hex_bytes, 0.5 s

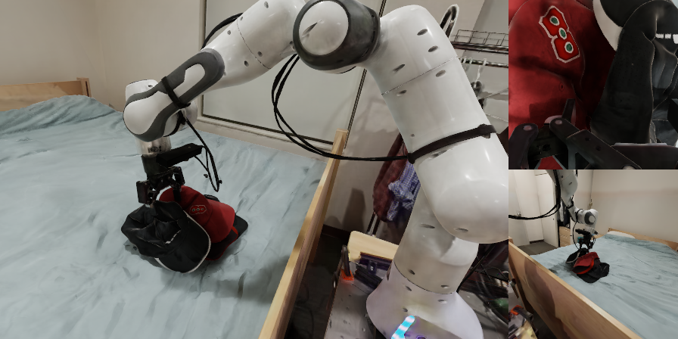R -210 445 645, 18 98 -12, -46 -2 -89, 88. Camera 573, 4 42 91, 100 -10 0

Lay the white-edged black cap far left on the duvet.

7FC8037FB800800800000
